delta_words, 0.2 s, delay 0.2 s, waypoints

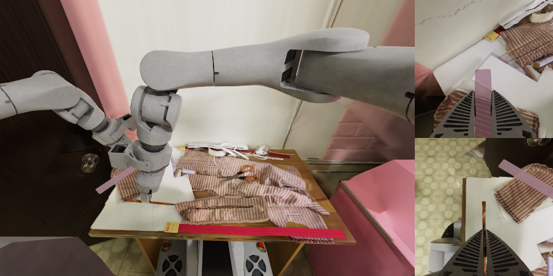R -190 460 315, -27 96 5, 6 -4 100, 2. L -281 497 540, 26 91 32, 79 -1 -61, 35. Base. Camera 549, 0 58 81, 100 0 0

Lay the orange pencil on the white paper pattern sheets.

R left 48 down 10 near 24 tipaway 1 cw 2 tipright 2 close 2 L down 2 away 1 cw 1 open 15 B500500500
